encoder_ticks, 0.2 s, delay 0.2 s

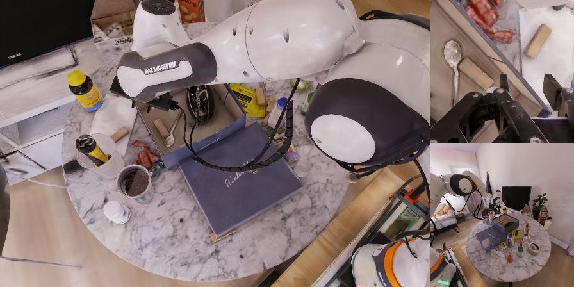R joints 5 43 8 -86 14 142 52, 748 185 190, 16 28 -95, 77 57 30, 43. Camera 240 320 884, 35 -28 -89, -65 -76 -1
2099,2538,2140,1072,2209,3660,2636,43

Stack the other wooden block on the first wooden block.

2046,2635,2167,1243,2149,3506,2400,55
